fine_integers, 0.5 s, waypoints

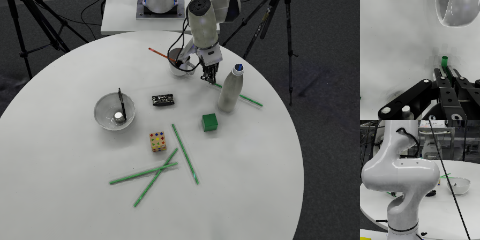R 494 234 25, 13 22 -97, -86 51 0, 7. Camera 1081 95 828, -45 0 -89, 1 100 -1
49369,23363,2514,-14365,25305,1903,710

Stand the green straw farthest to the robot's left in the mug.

46827,22177,10103,-14382,25323,1875,676
